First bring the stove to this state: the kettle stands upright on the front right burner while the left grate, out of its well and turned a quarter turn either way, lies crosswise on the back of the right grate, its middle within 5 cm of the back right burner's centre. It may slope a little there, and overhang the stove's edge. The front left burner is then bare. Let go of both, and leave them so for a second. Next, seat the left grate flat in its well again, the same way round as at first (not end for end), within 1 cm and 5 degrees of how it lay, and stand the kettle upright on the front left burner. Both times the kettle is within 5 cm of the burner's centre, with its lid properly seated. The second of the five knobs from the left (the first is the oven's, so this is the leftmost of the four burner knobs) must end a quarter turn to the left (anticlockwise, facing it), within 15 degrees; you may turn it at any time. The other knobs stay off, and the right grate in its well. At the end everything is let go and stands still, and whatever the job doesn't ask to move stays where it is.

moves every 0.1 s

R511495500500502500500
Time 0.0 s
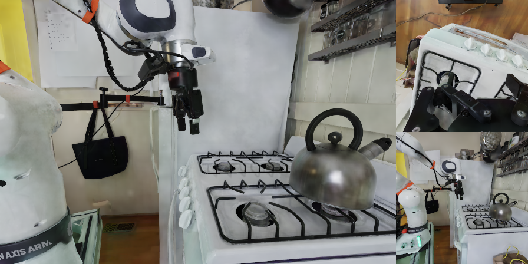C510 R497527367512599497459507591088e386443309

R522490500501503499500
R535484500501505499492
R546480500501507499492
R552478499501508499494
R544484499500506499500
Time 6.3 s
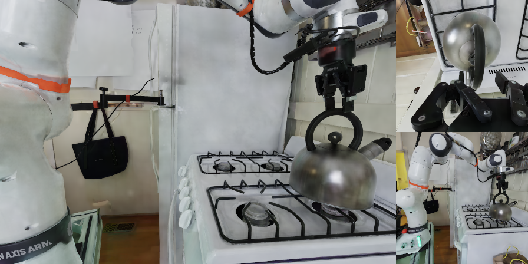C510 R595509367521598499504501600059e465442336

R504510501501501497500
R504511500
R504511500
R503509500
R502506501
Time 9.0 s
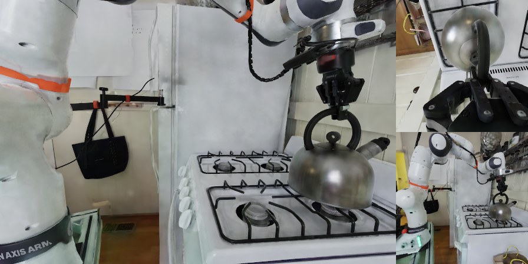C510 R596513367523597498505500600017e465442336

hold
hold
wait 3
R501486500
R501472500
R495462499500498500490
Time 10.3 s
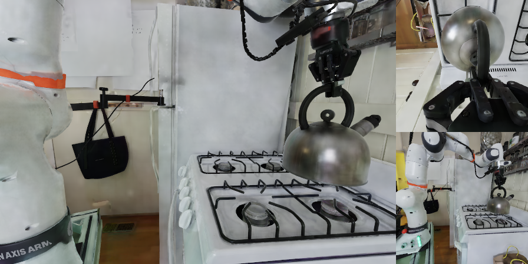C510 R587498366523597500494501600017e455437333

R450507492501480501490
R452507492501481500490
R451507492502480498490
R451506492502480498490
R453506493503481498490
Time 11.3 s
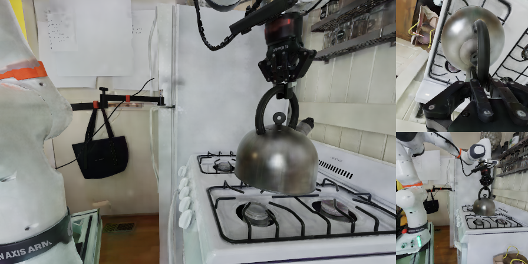C510 R555500360518598509453500588017e426431325

R458505496503481497490
R462510497503484497490
R468514498503486497490
R477514499503490497490
R488517502503493497490
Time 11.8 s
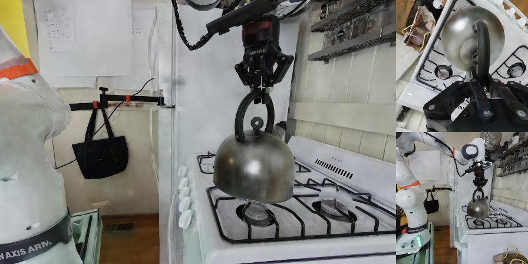C510 R539504358515598512438500578017e413432321

R497517503503496497490
R502517504502497497490
R505514504502497497490
R506511504502497497490
R506510504502498497490
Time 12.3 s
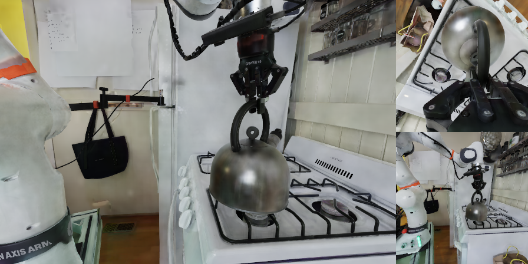C510 R538510358515598513436500577017e411432320

R507508504502498497490
R507508504502498497490
R507509504502498497490
R507508504502498497490
R507506504502498497490
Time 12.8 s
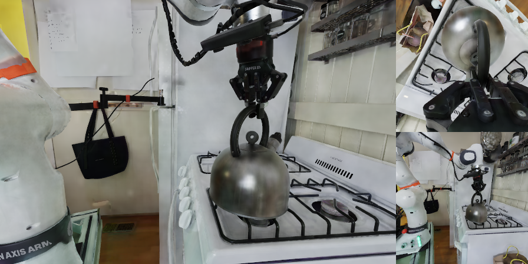C510 R538512358516598513436500577017e411432320

R507504504502498497490
R507503504502498498490
R506503504502498498490
R506503504502498498490
R506502503502499498490
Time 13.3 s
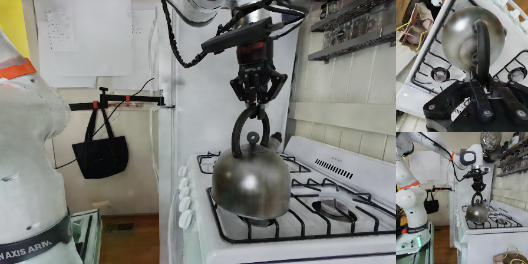C510 R538513358517598514436500576017e411432320

R504502502
R503501501
hold
hold
hold
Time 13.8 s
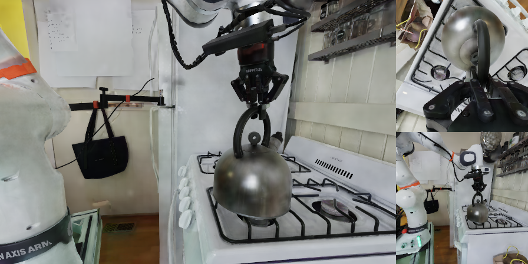C510 R539513359518597515435500576017e412432320

hold
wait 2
R500501499500500500540
R500501499500500500540
R500501499500500501540
R498502499499500501530
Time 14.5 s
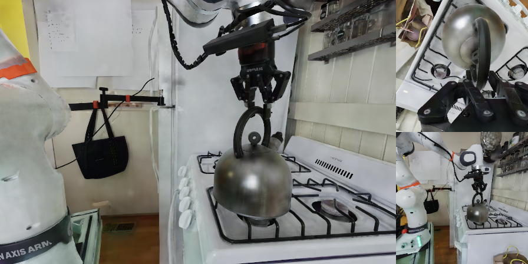C510 R540512359519597516435500576041e412432321

R498503498499500501521
R498503498499500501511
R498503498
R498503498
R497503498
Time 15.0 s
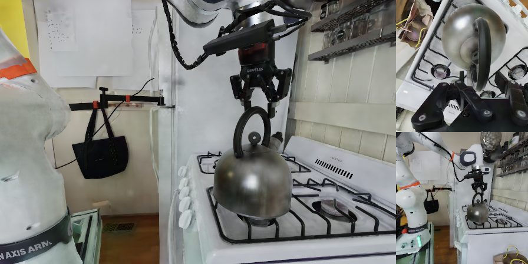C510 R540513359519597516436500576057e412432321

R497502499
R497501499
R497501499
R498500499
hold
R497489497
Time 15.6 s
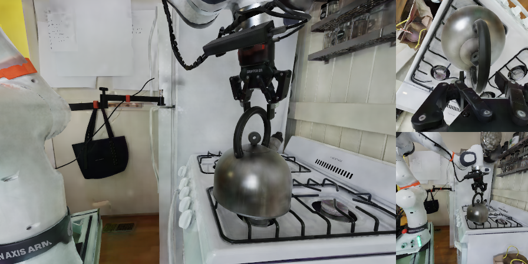C510 R539513359518597515435500576057e412432321

R495477496
R495459502499499500500
R496445510
R503455525499498501500
R509471537498499502500
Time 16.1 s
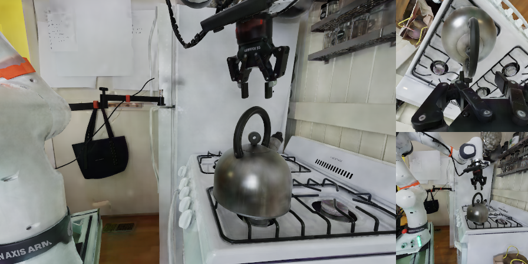C510 R538500361517597515433500574057e410433321

R514488546498500503500
R514498538498501503500
R517505539498501503500
R518507539498500503500
R519507544498500503500
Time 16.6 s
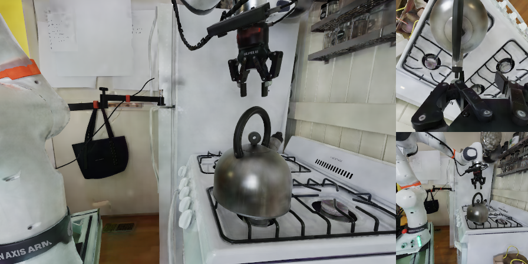C510 R541501375514598513431500572057e418431324

R516504536
R517508536498501502500
R517512537498501502500
R518517542497501502500
R516513534
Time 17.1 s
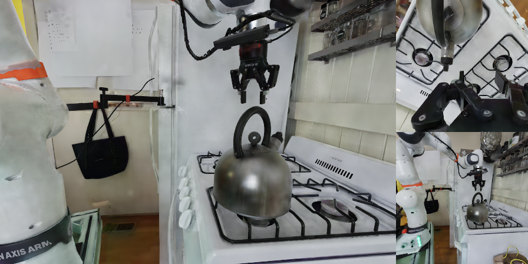C510 R544505386511599511429500571057e427431328

R517517536498501501500
R518519536499501500500
R519523540499500500500
R517518534
R518520536499501499500
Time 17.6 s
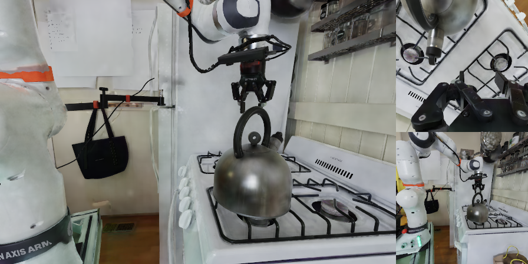C510 R547514398507599508428499569057e438433334

R519521538499501499500
R520524542499501500500
R517519535
R518521537499501499500
R519522539499501499500
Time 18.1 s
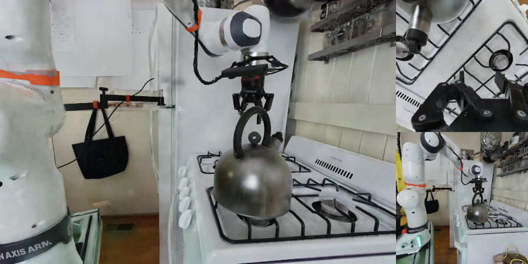C510 R550523408504600506426499567057e448435339

R520525544499500499500
R517519537
R518521538500501499500
R518523540499501499500
R519526544499501499500
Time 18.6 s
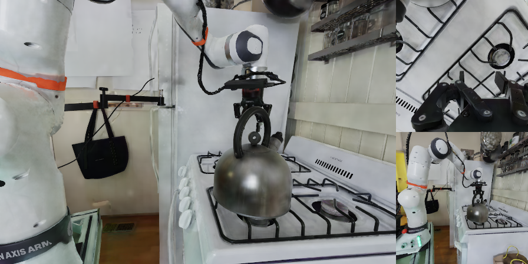C510 R553531417503600504425499566057e456440344

R516520538
R517522539499501499500
R518523540499501499500
R518524542499500500500
R515520537
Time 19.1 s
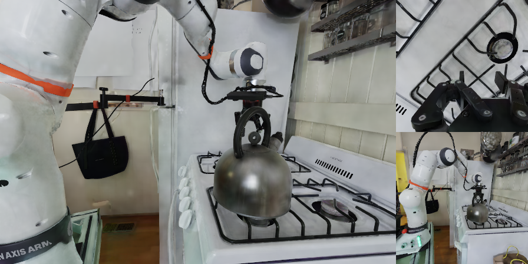C510 R557541430501600503423499564057e466447352

R513519534
R511516530498501500500
R509513527
R508510525
R507508522
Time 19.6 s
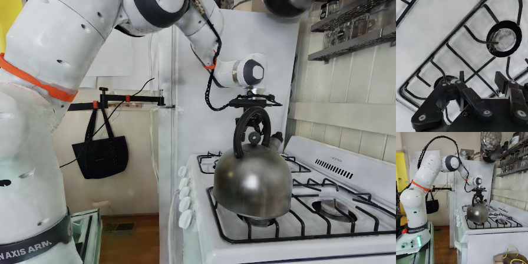C510 R560547437500600502422499563057e472454357

R506506519498502500500
R505504515
R505503515
R504504515
R504505516
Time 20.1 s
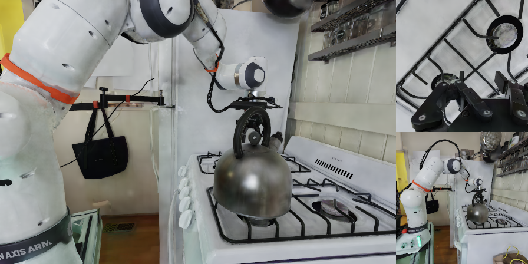C510 R561549440499600501422499563057e475457360

R503505516
R503504513
R502502511
R502500509
R501499508
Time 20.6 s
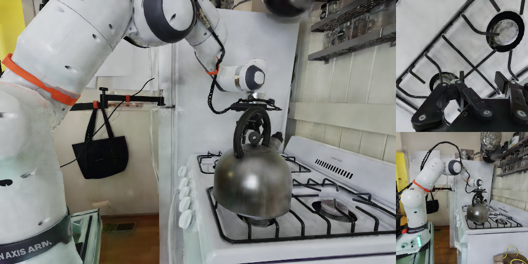C510 R562551442499600501422499563057e476459361

R501498508
R500499507
R500500505
R501501501
R502501499
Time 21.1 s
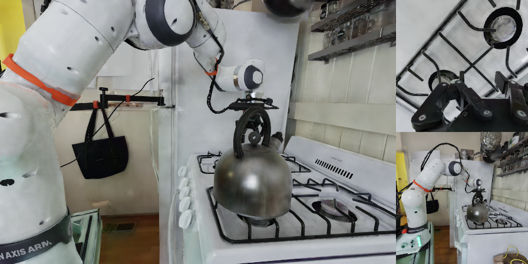C510 R562550444500600500423500564057e476460363

R502500498
hold
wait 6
R499513500
R500525500
R501526500
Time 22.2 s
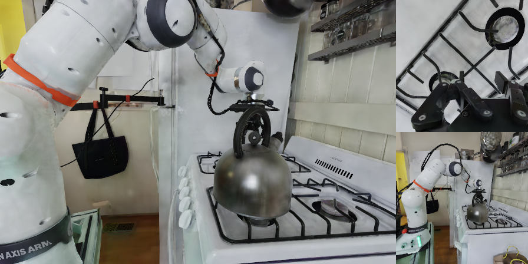C510 R562553443499600499423500564057e476461363

R502530501
R504528501
R505526501
R505521501
R504518501
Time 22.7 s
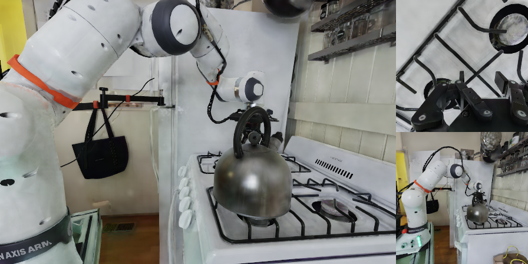C510 R562562443498600499423499564057e478464364

R504515501
R503513501
R503510501
R503510500
R503510500
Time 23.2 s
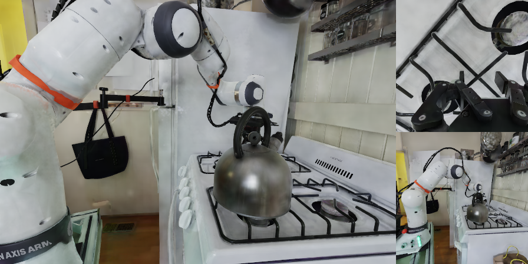C510 R562566444498600499423499564057e479466365

R503512500
R503512501
R503509501
R503506501
R503504501
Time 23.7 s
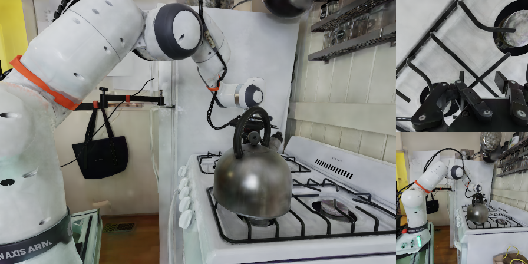C510 R562568444498600499423499564057e480466365

R503503501
R501503500501500498460
R500502499500500499460
R499500499500500500460
R499498499500500500460
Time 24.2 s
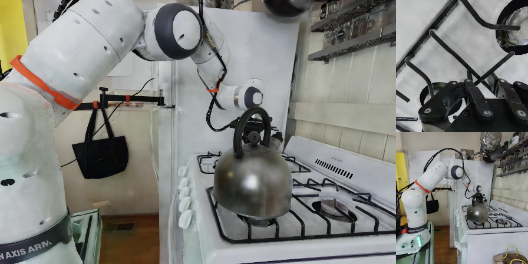C510 R563569444500600500423500564032e480466365

R499498499500500500466
R499498499500500500469
R499498499500500500469
R499498499500500500469
R499498499
R499498499
R499498499
R499498499
